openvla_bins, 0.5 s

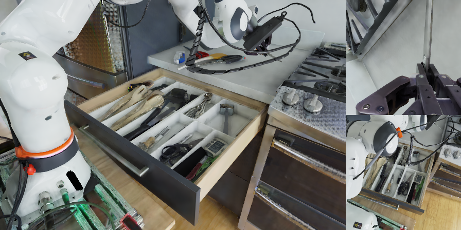R 407 -276 960, 68 40 61, -69 63 36, 12. Camera 412, -2 -82 -57

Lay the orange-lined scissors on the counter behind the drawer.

151 134 158 123 123 100 0
